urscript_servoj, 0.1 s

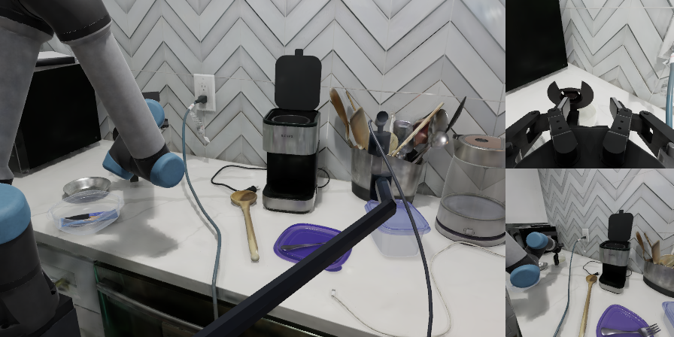R joints -199 -65 132 -206 -35 -36, 586 157 183, 67 64 -38, 69 -72 0, 59. Camera -380 -649 544, 84 39 -37, 42 -91 0
servoj([-3.4669, -1.1259, 2.3052, -3.5960, -0.6072, -0.6242])
rq_move(78)

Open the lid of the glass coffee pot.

servoj([-3.4584, -1.3805, 2.3016, -3.1334, -0.7236, -0.7837])
rq_move(2)
